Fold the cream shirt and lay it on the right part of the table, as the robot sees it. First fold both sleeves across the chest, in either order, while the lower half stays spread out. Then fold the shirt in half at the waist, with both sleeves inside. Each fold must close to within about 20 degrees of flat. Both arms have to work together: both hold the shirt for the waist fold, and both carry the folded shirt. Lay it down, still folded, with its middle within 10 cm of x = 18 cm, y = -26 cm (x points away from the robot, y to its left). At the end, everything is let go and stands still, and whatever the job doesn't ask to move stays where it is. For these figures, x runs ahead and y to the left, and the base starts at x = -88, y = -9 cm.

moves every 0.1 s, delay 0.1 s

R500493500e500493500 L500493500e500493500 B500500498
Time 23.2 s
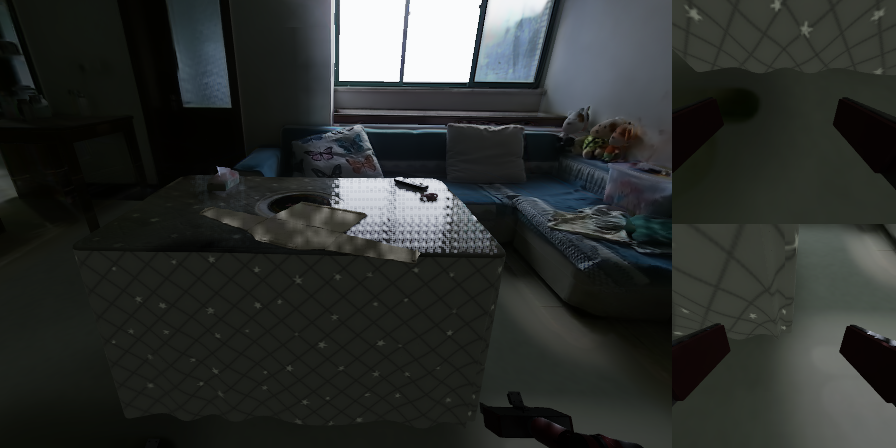C524 R608695390501565576600500499092e610659257 L397712371501569572600500498092e390662240 E500524

R500487499e500486500 L502488498e501486499
R500483499e500482500 L502484498e501483499
R500483500e499482500 L501483499e501482500
R500483500e499482500 L501483499e501482500
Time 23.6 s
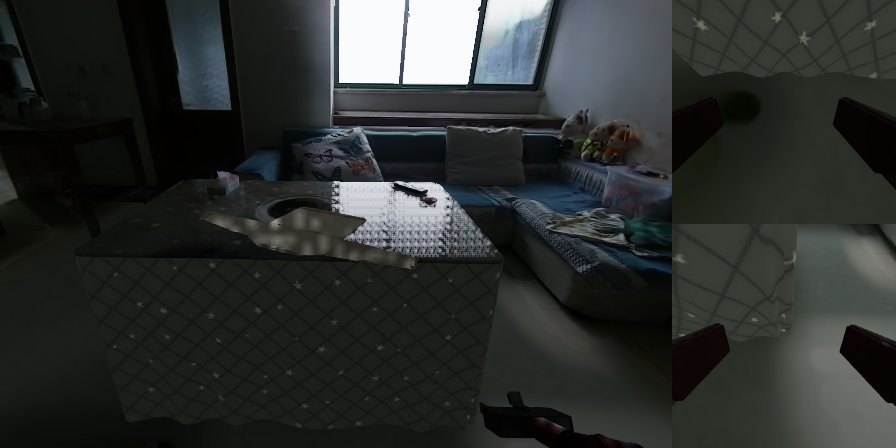C524 R611694393501565576600500499092e614659259 L400711373501570572600500499092e393662242 E500524

R500483500e500483500 L501483499e501483500
R500483500e500483500 L501483499e500483499
R499483500e500483500 L502484499e500483499
R499483500e500482500 L502484498e501482499
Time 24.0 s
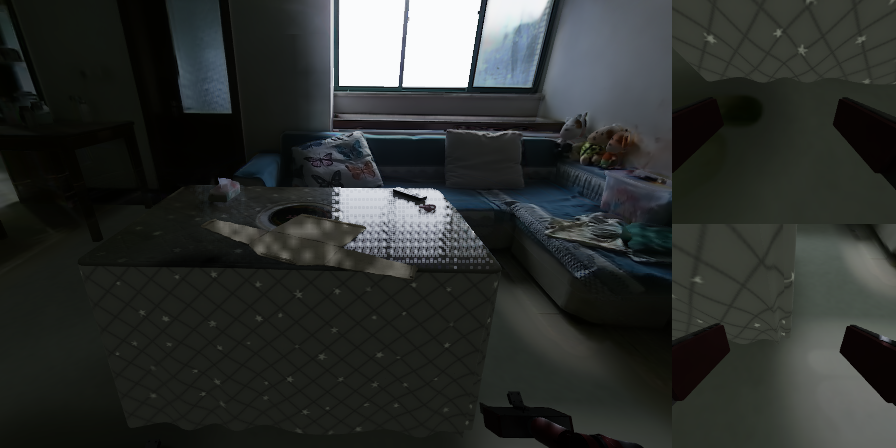C524 R610694392501565576600500499092e612659258 L398711373501570572600500498092e392662241 E500524

R500483499e500482500 L501483498e501482499
R500482500e499482500 L501483499e501482500
R500483500e499483500 L501483499e501483500
R500483500e500483500 L501483499e500483500
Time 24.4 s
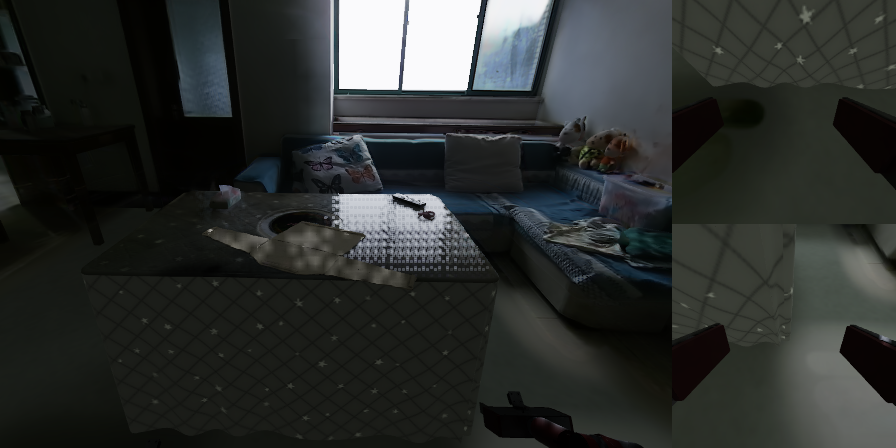C524 R607693391500565576600500500092e611659258 L396710369500570572600500500092e391661237 E500524

R500483500e500482500 L501484499e501482500
R500482500e500482500 L501483499e501482500
R500482499e500483500 L501483499e500483500
R500483499e500483500 L501484499e500483500
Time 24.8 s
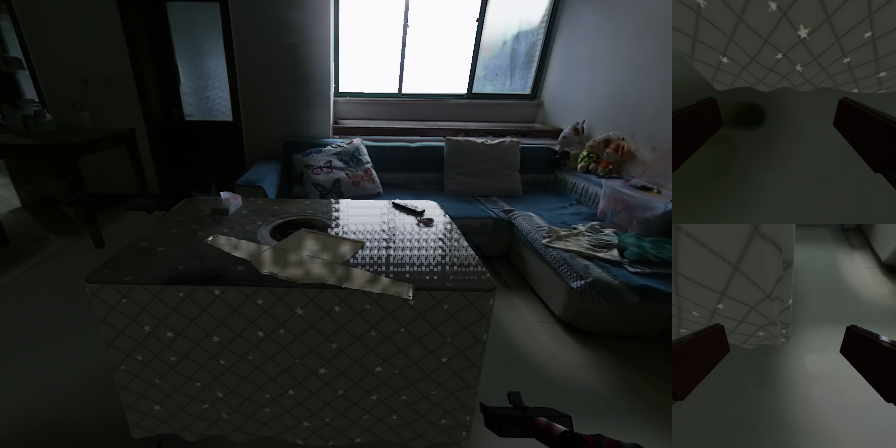C524 R610693392500565576600500500092e613658259 L398710372501570572600500499092e393661240 E500524

R500483500e500482500 L501483499e501482499
R500483500e500482500 L501483499e501482499
R500483500e500482500 L501483498e501482499
R500483500e500483500 L501483498e501483499
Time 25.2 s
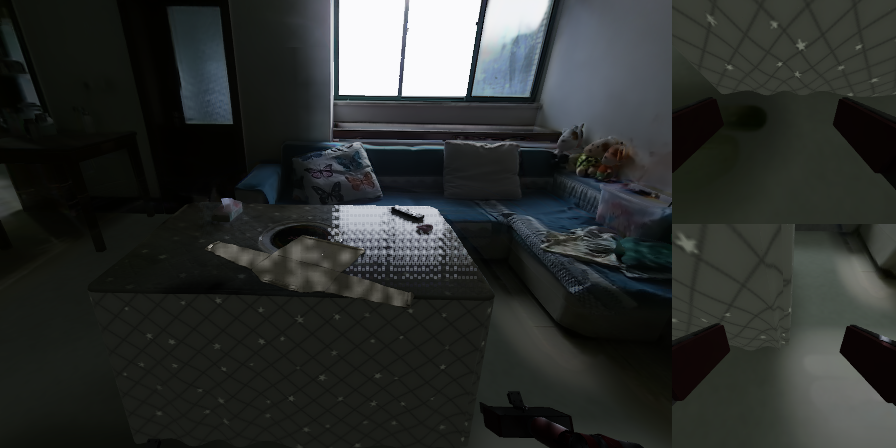C524 R606692391500565576600500499092e608658257 L394709371501570572600500499092e388660239 E500524

R500482500e500483500 L502484499e500483500
R500482500e500482500 L502484499e500482500
R500483500e500482500 L501483499e501482500
R500483500e500482500 L501483499e501483500
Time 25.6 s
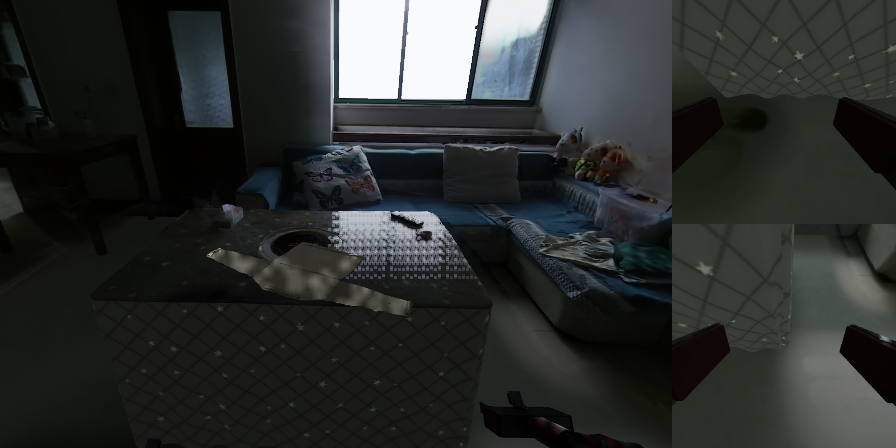C525 R609696391500565576600500499092e612661258 L397713372501570572600500499092e391664240 E500524

R500483500e499483500 L501483499e501483500
R500482500e499482500 L501483499e501482499
R500483499e500482500 L501483499e501482499
R500483499e500483500 L501483498e500483499
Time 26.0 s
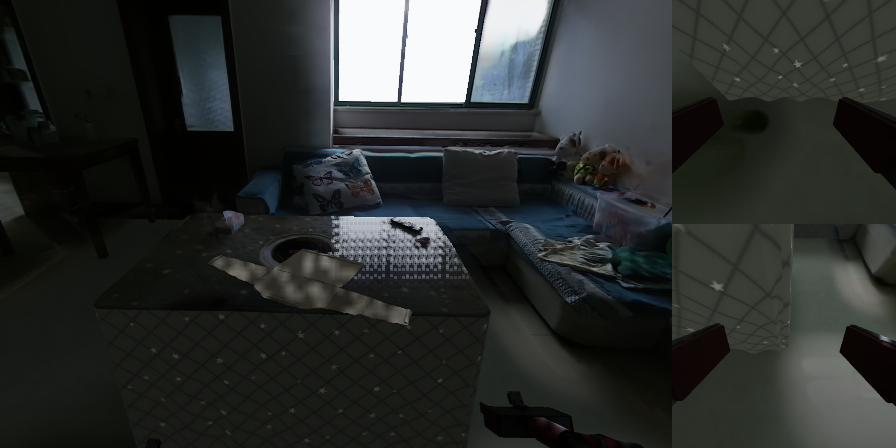C525 R607694392500565576600500500092e610660259 L396711371500570572600500499092e390663240 E500524

R500483500e500483500 L501484498e500483499
R500483500e500482500 L501484499e501482500
R500482500e500482500 L501483499e501482500
R500482500e500482500 L502483499e501483500
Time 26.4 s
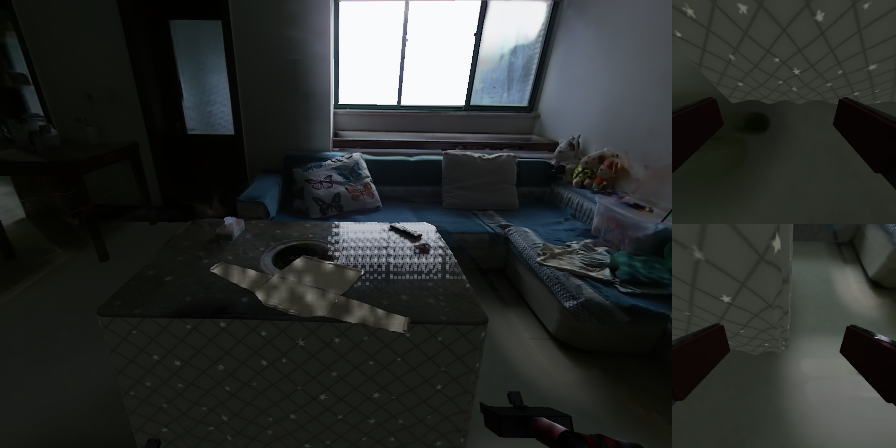C524 R608688388501565576600500498092e610653255 L397705371501570572600500498092e389656239 E500524

R500483500e500483500 L502484499e501483500
R500483500e500482500 L501484499e500482500
R500483500e500482500 L501483499e500482499
R500482500e500483500 L501483499e501483499
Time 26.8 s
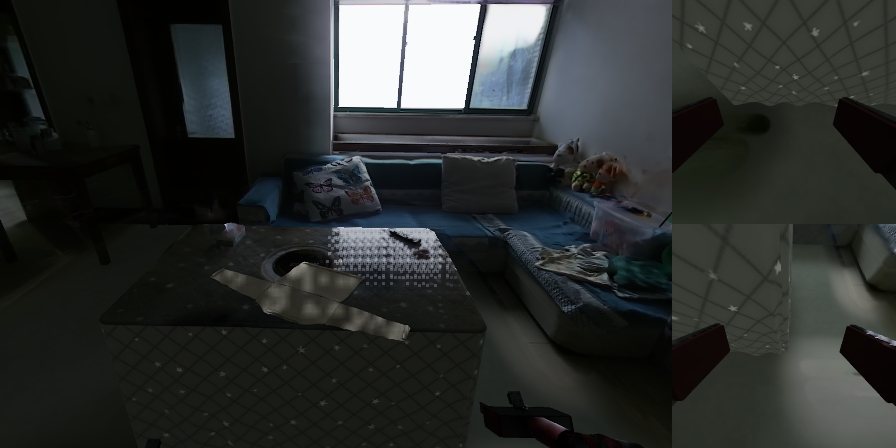C525 R609694392500565576600500500092e613660258 L398711370500570572600500500092e393663239 E500524

R500482500e500483500 L501483499e501483499
R500483500e500482500 L501483499e501482499
R500483500e500482500 L501483498e501482499
R500483500e500483500 L502483498e501483499
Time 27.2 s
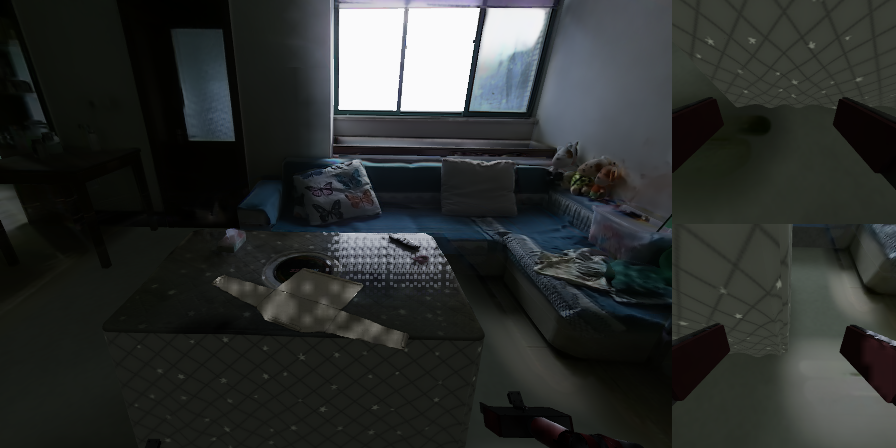C524 R610695394501565576600500499092e613661260 L399713375501570572600500499092e392664243 E500524

R499483499e500483500 L502484499e500483500
R500482499e500482500 L501484499e500482500
R500482500e499482500 L501483499e501482500
R500483500e499482500 L501483499e501482500
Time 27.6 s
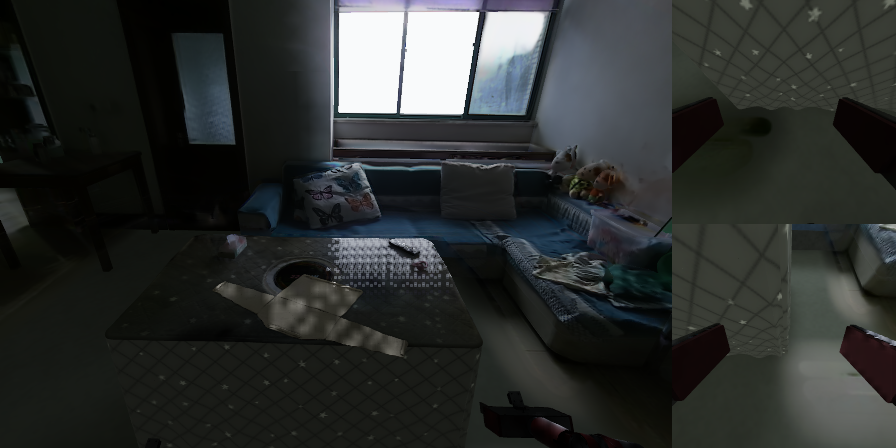C524 R610691394500565576600500499092e613656261 L398708374501570572600500499092e392659242 E500524

R500483500e500483500 L501483499e501483500
R500483500e500483500 L501483499e501483500
R500482500e500482500 L501484499e501482500
R500482500e500482500 L501484498e500482499
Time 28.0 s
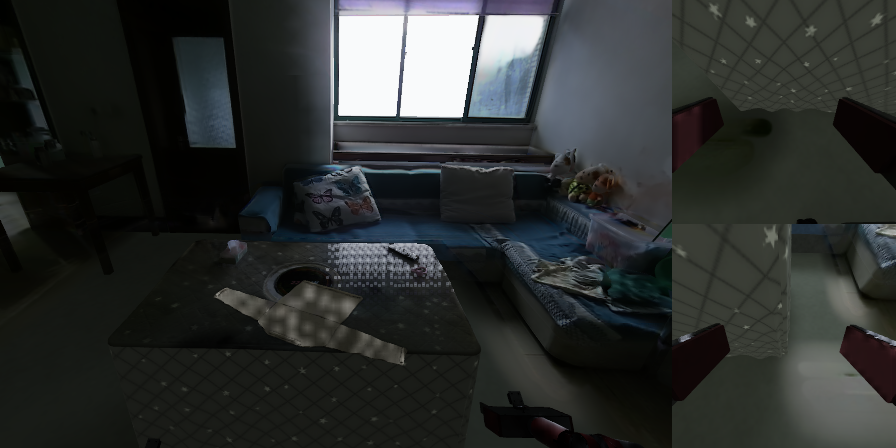C524 R610694387502565576600500498092e611659253 L398711370502570572600500497092e390662239 E500524

R500483500e500483500 L501483498e500483499
R500485500e500485500 L501486499e501485500
R500492500e500491500 L502493499e501492500
R500498500e500497500 L502498499e501497500
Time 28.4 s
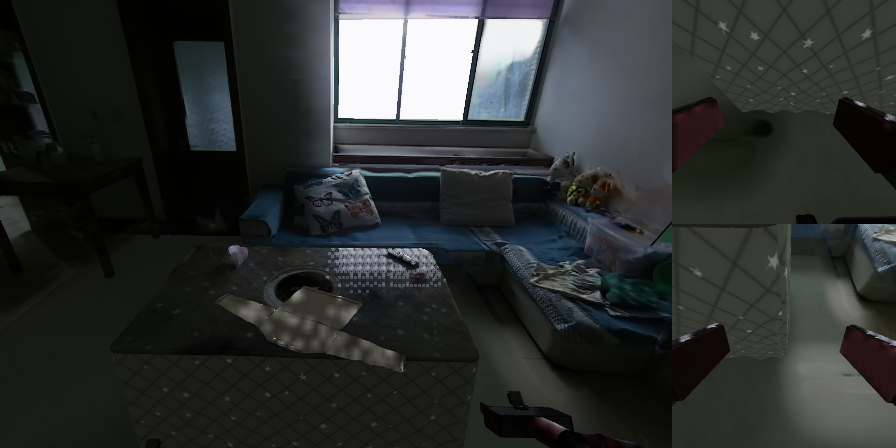C524 R609694393500565576600500500092e612660260 L397712372500570572600500500092e392663240 E500524

Re500499500 Le501500500
Re500499500 Le501500500
Re500500500 Le500500499
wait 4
E500638
E500638
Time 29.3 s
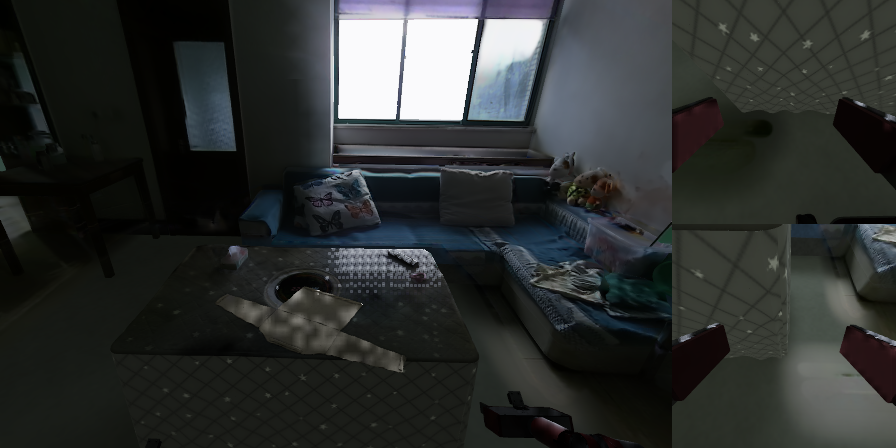C524 R609695393500565576600500500092e612661260 L397712372500570572600500499092e392663240 E500531

E500591
E500524
hold
hold
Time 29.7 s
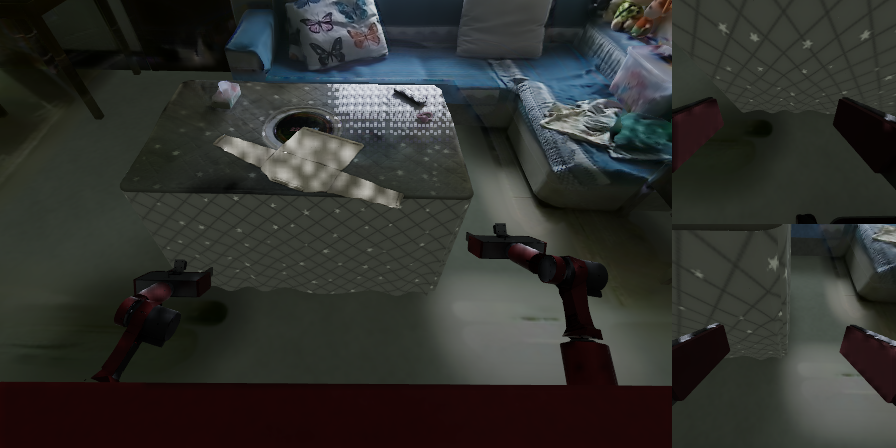C551 R608686393500565576600500499092e611652259 L396704373501570572600500499092e390655241 E500552

R497499498499499502500 L499498498500501498460
R495498497497499505500 L498496497501501496460
R489497494494499511500 L496493494503502490478
R484496492491498516500 L494490491503504485490
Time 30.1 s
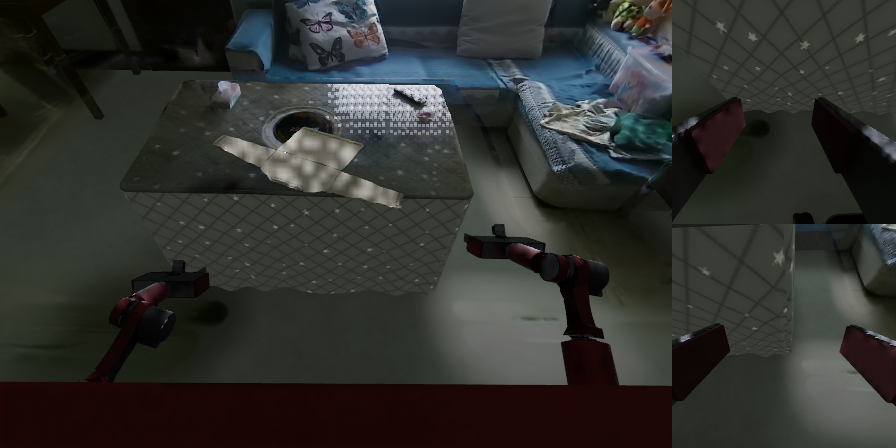C551 R605687391493569572600509500092e611651261 L397702372508568573600491497049e382653238 E500552

R476495488487498522500 L491486486505504481500
R470492485484498526500 L491482484507504476500
R464490481482501530500 L490481480508502472500
R459488479480504532500 L489479478509500470500
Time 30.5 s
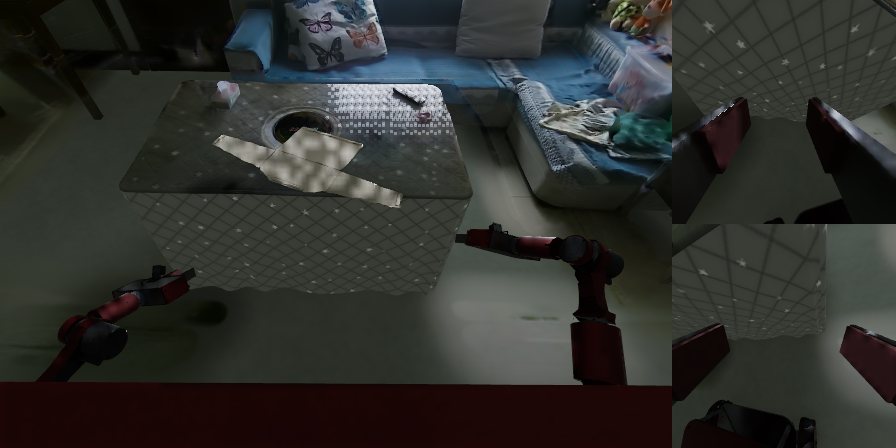C551 R593684384464576555588546494092e610649268 L393694366534551579590457489046e356643232 E500552

R455487478478508530500 L492481475510497470500
R452486478477511529500 L492482475510494471500
R450485477477514526500 L495484475509490472500
R449484477476518523500 L499486475509487473500
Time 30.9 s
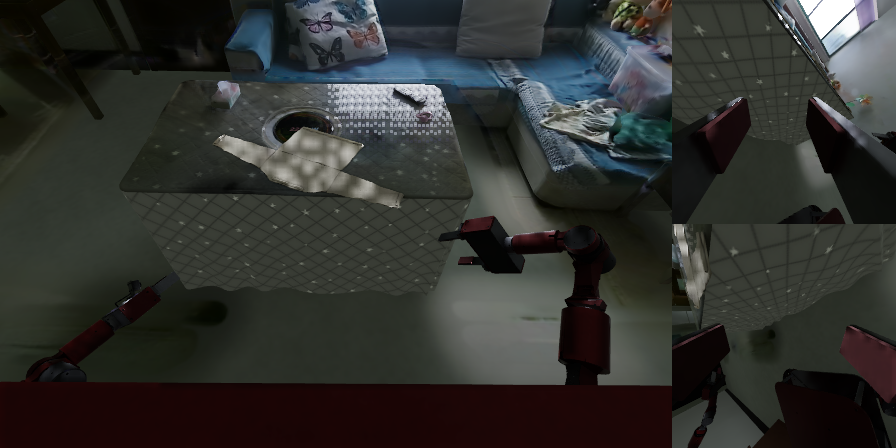C551 R572678374439569538556572459092e600648272 L390685356543519588563424486046e334629229 E500552

R448483478475521518500 L504488476509482474500
R449484477474523514500 L506489477508479475500
R450484479474525510500 L508492478505476477500
R451485479473525507500 L509494479504474479500
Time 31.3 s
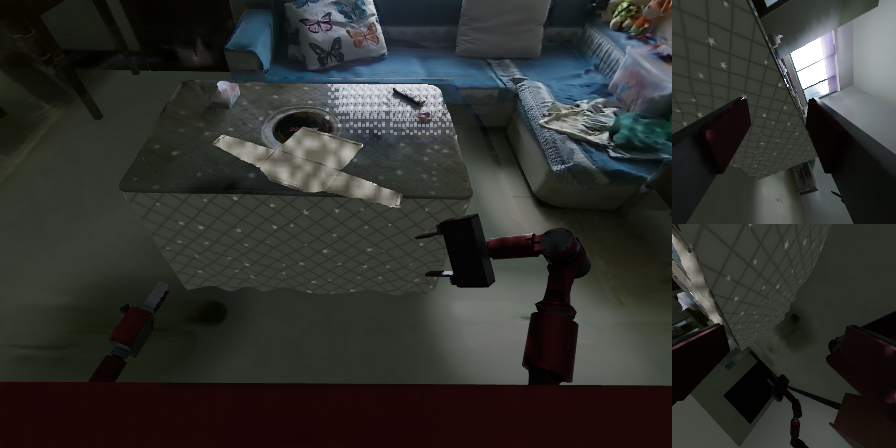C551 R551672365436569534517555418092e580647270 L393681346516496599534407491046e351638217 E500552

R453485480474525503500 L510497480503473480500
R456485482475525500500 L511498482501473482500
R462487485478521498500 L511499484500475486500
R468488487480518497500 L510500487499478488500
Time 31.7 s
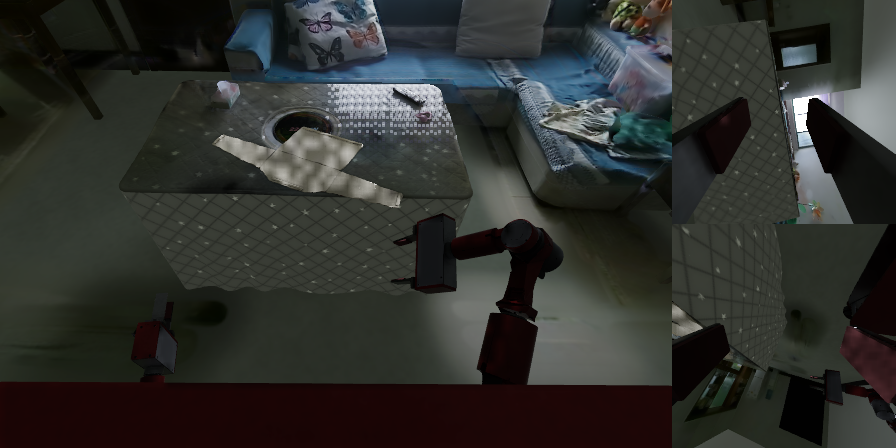C551 R532666357447580527481520404092e559641268 L397679338475494597512401497046e383647204 E500552

R475490490484514497500 L508501490499483491500
R481492493488510498500 L507501492499486493500
R487494496492507498500 L505500495499491495500
R492496498496504499500 L503500498499495497500
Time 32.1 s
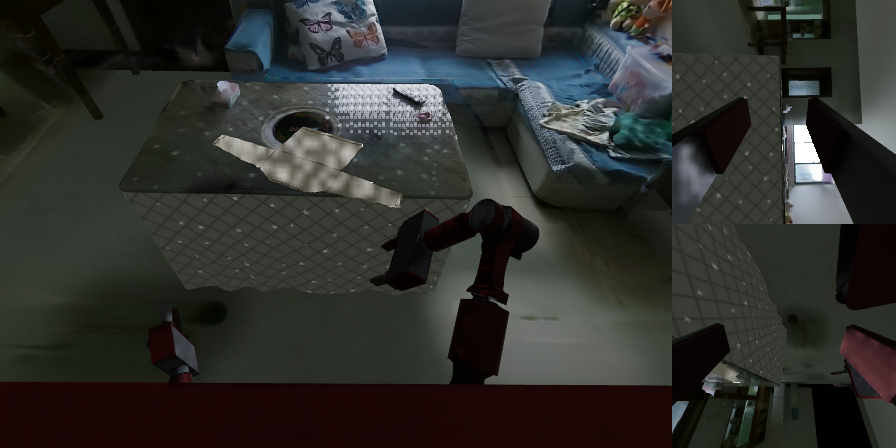C551 R524663354454587520464502407092e549635270 L400679335455499589500400499046e404649202 E500552

R497498499
hold
hold
hold
